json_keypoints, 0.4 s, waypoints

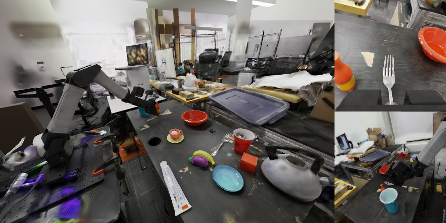R 521 166 48, 84 -9 -54, 3 -98 21, 6. Camera 267 -546 419, 39 82 -42, 88 -47 -9
{"arm": {"points": [420.5, 177.0, 111.9, 520.9, 178.8, 44.9, 521.6, 153.5, 50.2]}}

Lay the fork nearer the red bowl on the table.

{"arm": {"points": [418.3, 174.4, 84.2, 518.5, 170.7, 17.6, 518.4, 151.1, 21.5]}}
